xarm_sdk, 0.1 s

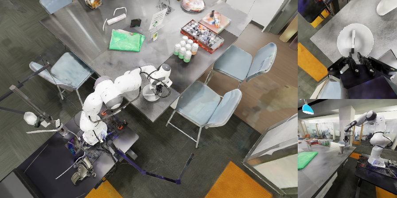R 563 -194 109, -10 12 -99, 67 74 2, 29. Camera -120 -679 1578, 35 29 -89, 65 -76 0
arm.set_servo_cartesian([563.2, -193.9, 109.1, 179.0, -8.8, 137.7])
arm.set_gripper_position(278)

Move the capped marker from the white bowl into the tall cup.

arm.set_servo_cartesian([566.2, -188.2, 88.9, 179.9, -10.4, 137.4])
arm.set_gripper_position(279)
